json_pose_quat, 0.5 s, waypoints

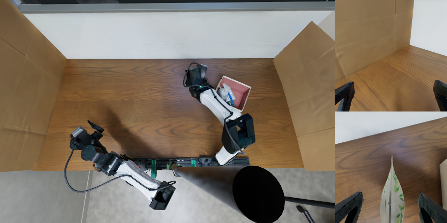R 482 -146 174, 72 -25 -64, -33 -94 0, 63. L 167 447 237, 71 70 -9, 70 -71 0, 92. Camera 21 39 903, 33 -1 -95, -1 -100 0
{"right": {"position": [0.482, -0.146, 0.174], "rotation": [0.070, 0.893, -0.152, 0.417], "gripper": 0.063}, "left": {"position": [0.167, 0.447, 0.237], "rotation": [0.259, -0.682, -0.279, -0.624], "gripper": 0.092}}

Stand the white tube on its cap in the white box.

{"right": {"position": [0.479, -0.146, 0.163], "rotation": [0.068, 0.900, -0.139, 0.407], "gripper": 0.007}}
